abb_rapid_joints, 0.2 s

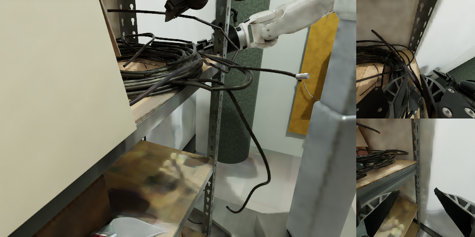R joints -124 -93 97 -99 0 -9 8, 362 -230 -34, 96 1 -29, -1 -100 -4, 78. L joints 74 -71 -53 -106 -43 55 -1, 420 -89 98, 39 -70 -60, -70 -64 30, 24. Camera 471 585 170, -8 -88 -46, -100 9 -1
T_ROB_R: MoveAbsJ [-123.6,-92.7,96.8,-99.2,0.4,-9.1,7.7], vmax, fine, tool0;
T_ROB_R: g_MoveTo 78.2;
T_ROB_L: MoveAbsJ [73.8,-71.1,-53.3,-105.6,-43.3,55.1,-0.9], vmax, fine, tool0;
T_ROB_L: g_MoveTo 24.3;

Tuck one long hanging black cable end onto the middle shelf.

T_ROB_L: MoveAbsJ [73.9,-71.0,-53.3,-105.7,-43.4,55.2,-1.0], vmax, fine, tool0;
T_ROB_L: g_MoveTo 25.1;
